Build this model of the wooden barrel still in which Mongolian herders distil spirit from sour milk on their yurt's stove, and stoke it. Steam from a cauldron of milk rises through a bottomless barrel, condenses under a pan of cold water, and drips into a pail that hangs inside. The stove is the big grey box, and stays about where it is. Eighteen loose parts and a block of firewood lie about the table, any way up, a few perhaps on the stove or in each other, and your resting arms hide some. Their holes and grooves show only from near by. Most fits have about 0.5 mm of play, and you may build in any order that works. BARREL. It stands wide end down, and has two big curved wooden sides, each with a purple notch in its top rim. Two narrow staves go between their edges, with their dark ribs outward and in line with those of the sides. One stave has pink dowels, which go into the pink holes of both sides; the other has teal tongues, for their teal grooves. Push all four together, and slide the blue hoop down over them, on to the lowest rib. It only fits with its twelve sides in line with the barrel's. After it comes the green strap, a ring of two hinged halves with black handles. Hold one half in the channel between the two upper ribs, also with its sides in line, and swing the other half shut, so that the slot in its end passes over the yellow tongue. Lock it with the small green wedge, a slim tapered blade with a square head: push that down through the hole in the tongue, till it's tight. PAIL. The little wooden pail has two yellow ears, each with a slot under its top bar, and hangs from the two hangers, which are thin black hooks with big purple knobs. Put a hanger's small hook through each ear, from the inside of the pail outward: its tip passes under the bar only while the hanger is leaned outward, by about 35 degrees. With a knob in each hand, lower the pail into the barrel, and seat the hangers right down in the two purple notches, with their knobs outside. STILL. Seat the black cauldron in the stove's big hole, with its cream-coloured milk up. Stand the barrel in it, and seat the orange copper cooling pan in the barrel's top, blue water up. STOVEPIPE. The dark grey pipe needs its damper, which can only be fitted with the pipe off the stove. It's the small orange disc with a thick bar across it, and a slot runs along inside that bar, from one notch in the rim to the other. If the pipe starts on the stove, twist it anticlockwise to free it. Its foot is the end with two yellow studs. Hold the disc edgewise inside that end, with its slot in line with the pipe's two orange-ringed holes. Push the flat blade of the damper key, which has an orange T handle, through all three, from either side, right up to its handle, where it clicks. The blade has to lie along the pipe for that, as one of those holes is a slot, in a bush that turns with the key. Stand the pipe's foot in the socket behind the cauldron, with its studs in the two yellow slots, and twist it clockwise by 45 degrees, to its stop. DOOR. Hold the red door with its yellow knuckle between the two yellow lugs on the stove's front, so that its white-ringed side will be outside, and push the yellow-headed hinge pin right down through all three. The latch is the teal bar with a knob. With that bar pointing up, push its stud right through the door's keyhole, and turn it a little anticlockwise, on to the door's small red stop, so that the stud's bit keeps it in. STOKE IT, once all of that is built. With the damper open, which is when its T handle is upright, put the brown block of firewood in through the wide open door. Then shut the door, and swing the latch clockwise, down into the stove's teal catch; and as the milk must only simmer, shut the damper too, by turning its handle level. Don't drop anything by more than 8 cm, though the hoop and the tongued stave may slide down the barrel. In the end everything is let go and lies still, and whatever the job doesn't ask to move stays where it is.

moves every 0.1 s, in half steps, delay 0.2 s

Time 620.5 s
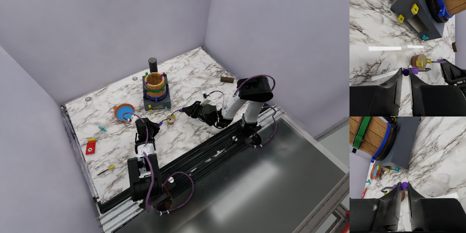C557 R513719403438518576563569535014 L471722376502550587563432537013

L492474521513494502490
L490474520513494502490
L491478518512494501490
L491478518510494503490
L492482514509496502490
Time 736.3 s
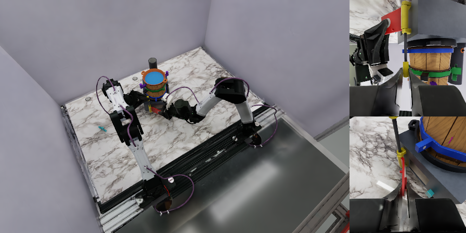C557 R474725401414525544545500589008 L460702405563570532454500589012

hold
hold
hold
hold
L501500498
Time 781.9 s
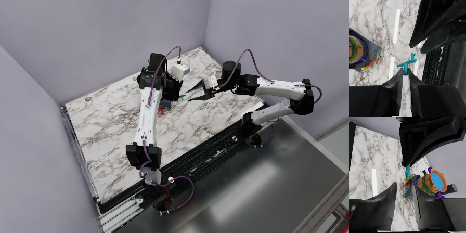C557 R513660377404515476471447580034 L502661377557570544568490427011

R495488496
R495488496
R495488496
R496490499
R497494500
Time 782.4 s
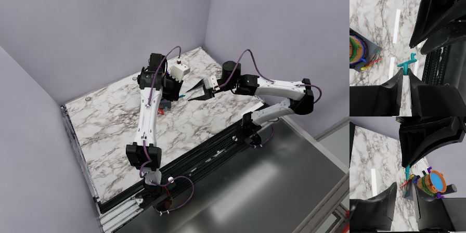C557 R513659377404515476472446579034 L502661377557570544568490427011

hold
hold
hold
R494504498
R488504496
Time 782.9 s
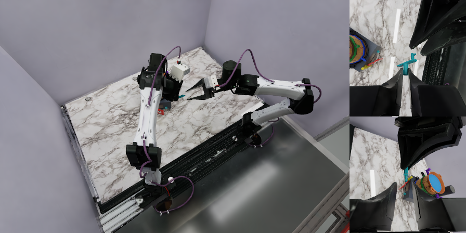C557 R512658377404513476473445579034 L501662377556570544568491428011

R482504494
R479504495
R480500497
R481498496
R485498496
R485498496
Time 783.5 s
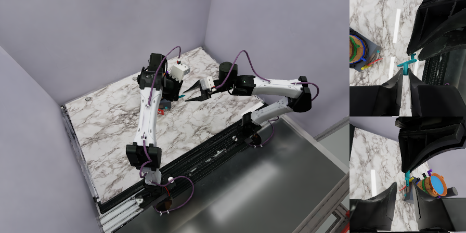C557 R509659376404514476472446579034 L501662377556570544568491428011

R486498499
R486498499
R491498498
R497496498
R500496500
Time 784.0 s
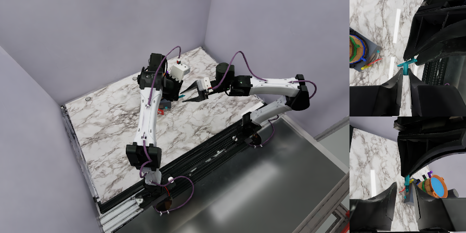C557 R506660375404514476472446579034 L501662377556570544568491428011

hold
hold
R502498501500500500466
R502498501500500500466
R500498500500500500478
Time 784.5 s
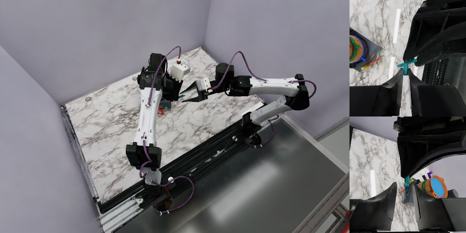C557 R505660375404514476472446579029 L501662377556570544568491428011

R501500498501498498492
R501502498501498498492
R501500498501498498492
hold
hold
hold
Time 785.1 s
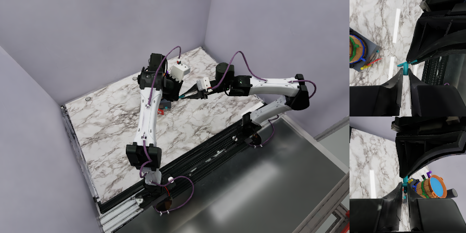C557 R505659376404514477473446580010 L502662377556570543568490427010

hold
hold
L499500502502500501515
L499502502502500501515
L499502502502500501514
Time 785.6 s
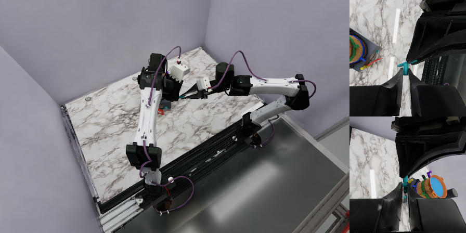C557 R505659376404514477473446580010 L502662377556570543568490427010

R500504500
R500506503
R500506503 L501496498
R500506503 L500496497
R500506500 L496492495
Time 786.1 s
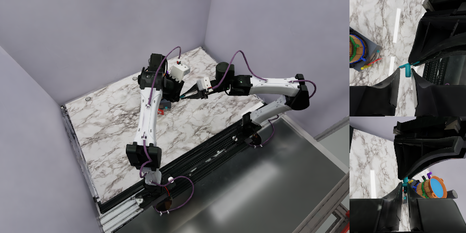C557 R505659375404514476472446579010 L501662377556571544568490428024

R502506501 L493490492
R502506501 L493486490
R500506503 L491482486
R502506501 L489478484
R502506501 L486472482
R500506500 L470452473
R500506500 L460438463
R502506501 L468448466
R500506503 L483470472497506498500
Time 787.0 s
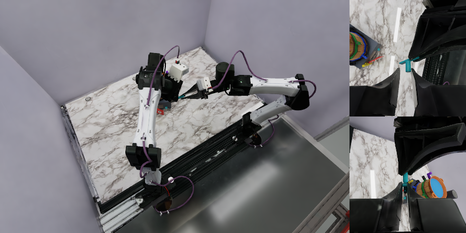C557 R505659375404514476472445579010 L499659376555571545569492428024

R500506503 L501498478492508497500
L505502484492508497500
L503498490495506496500
L504494491498506496500
L502494494
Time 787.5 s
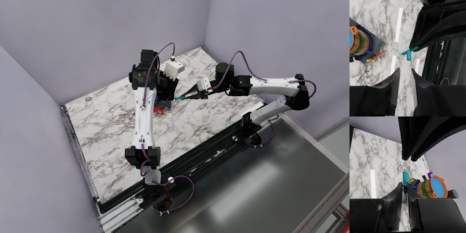C557 R505659375404514476472446579010 L495655373554571545569492428024

L502494497
L501496498
L500496500
hold
hold
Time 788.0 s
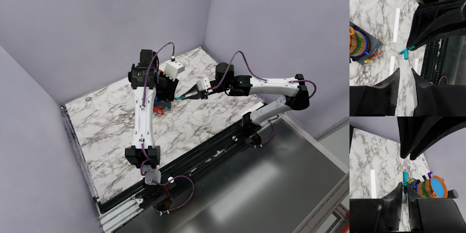C557 R505660375404514476472446579010 L496654372557570543567491427024

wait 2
L474510495496482502500
L446518489494468505500
L420528483491452508500
L408528479492444511500
L408524479494442511500
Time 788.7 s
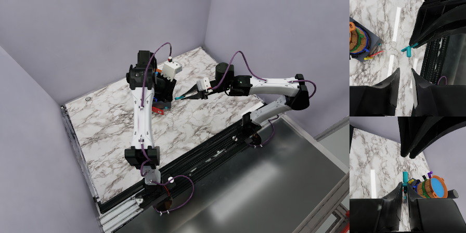C557 R505660375404514476472446579010 L492656371554572544572489431024

L406524482496440512500
L404528486494438511500
L405530487494438511500
L438520494492446494510
L470512500490454480510
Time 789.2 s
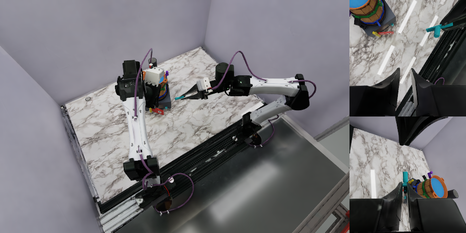C557 R505660375404514476472446579010 L475661367534577554590489458024

L498504506489462467508
L514504508488464459500
L520504510486466452500
L524506511484468448500
L524508511482470447500
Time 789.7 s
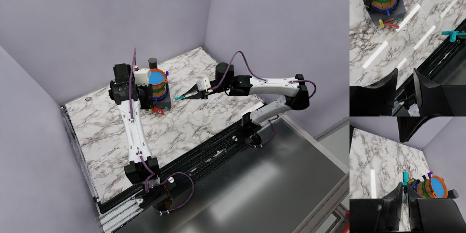C557 R505660375404514476472446579010 L471661366530576557596476482034

L527508510482470447500
L528508509479470447500
L528508509478470446500
L527506510478472446500
L527508510475472447500
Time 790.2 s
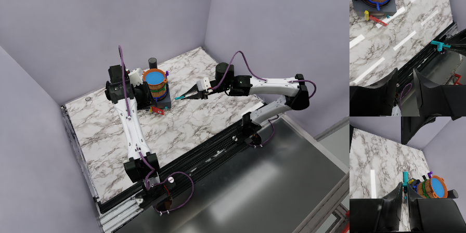C557 R505659375404514476472446579010 L474661367541572557586449502034

L527508510475474447500
L527506510473474445500
L526506509472474447500
L526504509472474447500
L526504509471476446500
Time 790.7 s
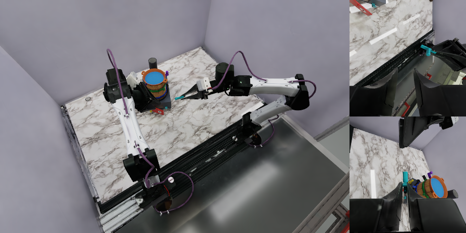C557 R505659375404514476472446579010 L478661368552565555566428522034

L526504509469476447500
L523502509469478447500
L523504509469478447500
L524504508468478446500
L524504508467480448500
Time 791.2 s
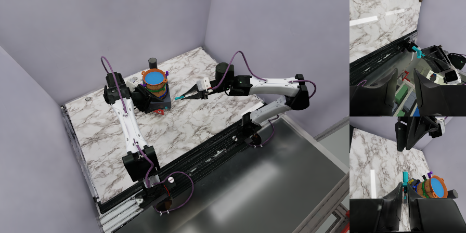C557 R505659375404514476472446579010 L482660369563557553540418541034

L525498506467480448500
L524494505468482449500
L525494503467482448500
L526492502465484449500
L527490500465486449500
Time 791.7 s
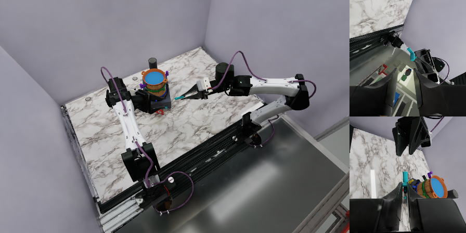C557 R505659375404514476472446579010 L485662371572548550511421561034

L528486499467486451500
L530486497467488451500
L531486495467490451500
L526484495476494462500
L519488494485498474500
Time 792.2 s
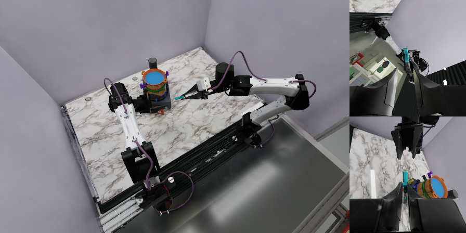C557 R505659375404514476472446579010 L487662372578538549484436575034

L515488494492500484500
L514494491494500491500
L514498488495502494500
L514500488496502495500
L513500490
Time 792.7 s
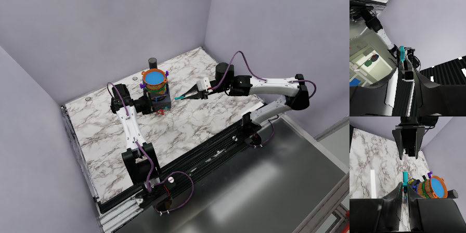C557 R505659375404514476472446579010 L489660373581532549474445579034

L508500493
L502500497
hold
hold
hold
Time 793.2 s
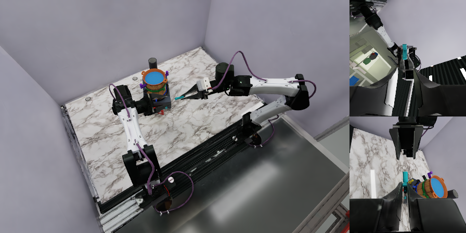C557 R505659375404514476472446579010 L490660372582531548474446580034

L506502499502496501500
L511502498500494503500
L511500498500494503500
L511498506502496504500
L508506516501494506500
L510516520498496506500
L508516519498494506500
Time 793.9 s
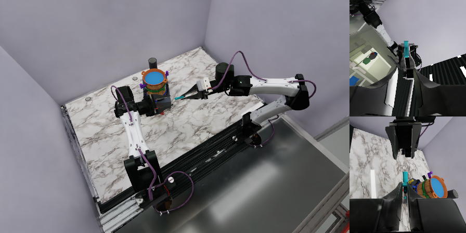C557 R505659375404514476472446579010 L493659370582529549473445579034

L502512517500494507500
L496512515500492507500
L493510512500494507500
L494510511500494507500
L496510509500494507500
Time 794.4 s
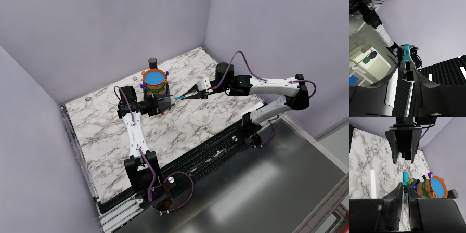C557 R505659375404514476472446579010 L495660371583529548473446580034

L496510509500494507500
L497508508498496506500
L496506505
L498502503
hold
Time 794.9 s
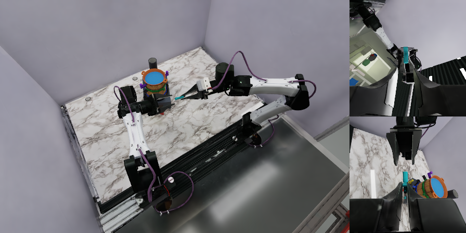C557 R505659375404514476472446579010 L494661372581531550472445579034

hold
hold
L503500502
L506500505
L510500507
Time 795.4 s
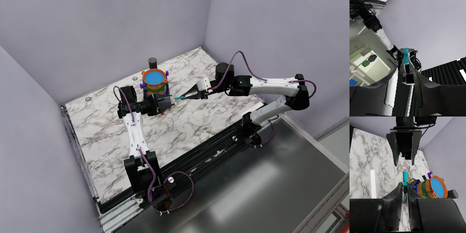C557 R505659375404514476472446579010 L494661372580532550472446580034

L510502510
L509502512
L508504513
L508506513
L509510512
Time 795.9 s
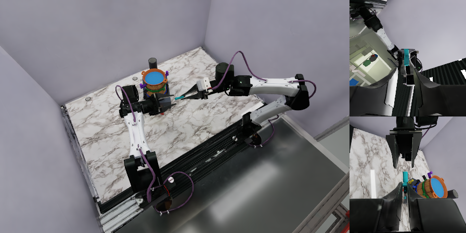C557 R505659375404514476472446579010 L496661373581532549474446580034

L509512512
L509514512
L509510512
L509510512
L509512512
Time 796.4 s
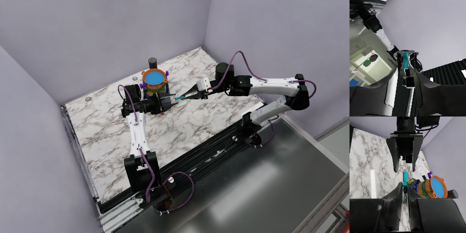C557 R505659375404514476472446579010 L498661374581532549474445580034

L509512512
L506510509
L502508507
L499508504
L498510503
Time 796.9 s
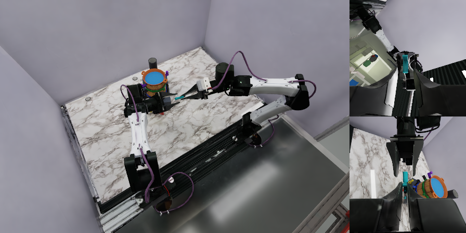C557 R505659375404514476472446579010 L500662376581532549474445580034

L498510503
L499508502
hold
hold
hold
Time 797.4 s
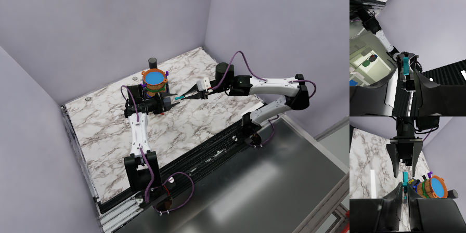C557 R505659375404514476472446579010 L500663376581532549473446580034

L500498500501500498465
L500500500500500500465
L500500500500500500478
L500498500500500500491
L500498500500500500491
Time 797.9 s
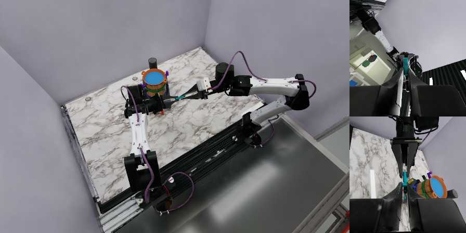C557 R505659375404514476472445579010 L500663376581532550473446579010

L500498500500500500491
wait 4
R500500500500500500516
R500500500500500500516
R500498500500500500514
hold
hold
hold
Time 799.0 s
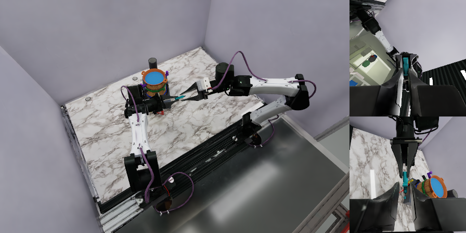C557 R505659375404514476472445579024 L500663376581532550473446579010

hold
R509498502
R518496503
R526496505
R532502507
R535512506
R532520504498498493500
R528524503499496492500
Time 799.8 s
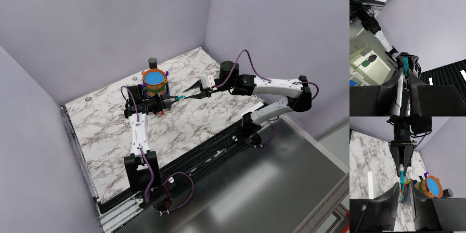C557 R509656376403511477475444579024 L500663376581532550472446580010

R524524501497496490500
R522524501497496490500
R521524498497496490500
R521526498497496490500
R517524498499496492500
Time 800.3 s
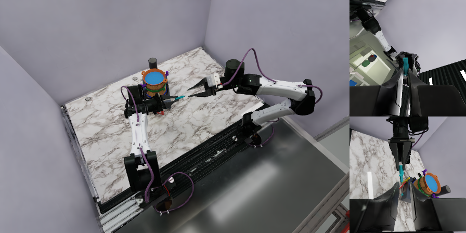C557 R514655378403510478476444579024 L500663376581532550472446580010

R511526498499496492500
R505526496497496490500
R502528497498496489500
R502526497497496490500
R501524498499496492500
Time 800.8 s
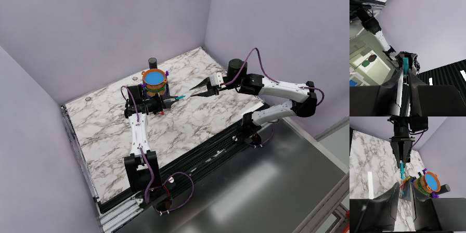C557 R516655378403510477476444579024 L500663376581532550472446580011

R501520498499498492500
R498518499499498494500
R498512499
R498508499
hold
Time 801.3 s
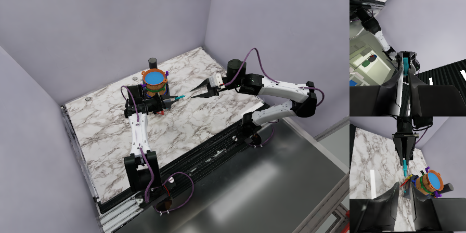C557 R516657378404513476473446579024 L500663376581532550472446579011

hold
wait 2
R490524510491504496500 L490518490498494509490
R480552520483506492500 L480536483495488516490
R473572530476508489500 L473550475494484525490
R469574532469510492500 L471564466490484530490
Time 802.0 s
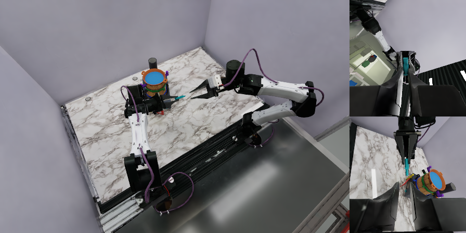C557 R516660378404515476471447580024 L500664376580533550472446579011

R469560529466510495500 L466582462488484533490
R468548523467510501500 L465594459485486534490
R467546525467510501500 L465598459487490535490
R465548527466510502500 L467594463490494537490
R464546528466510502500 L469590465491496538490
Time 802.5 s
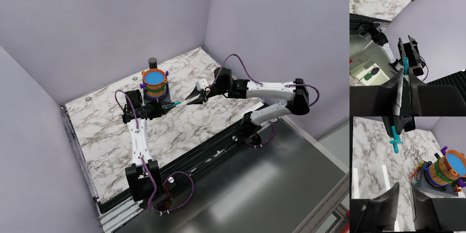C557 R511680384405524479472466590024 L495670371569547556475443578010

R464548528466510502500 L473586470496500539490
R463546527468510503500 L473584473500502540490
R464544525468510503500 L474580478501504538490
R465544527468512503500 L475578484504506538490
R464546528468512503500 L476574489506508539490
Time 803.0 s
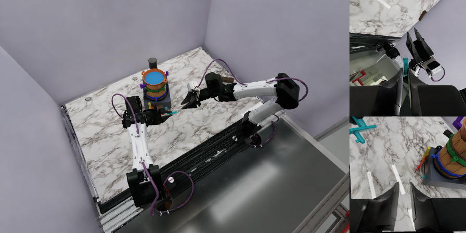C557 R507695389406527481476485596024 L492680367557559557485440578011

R464544528470512503500 L477570491509510539490
R463546530470512503500 L478564496513512540490
R463546530469514505500 L478560499516512539490
R461542529469512505500 L482556501516512539490
R459542532469514505500 L485554504517514538490
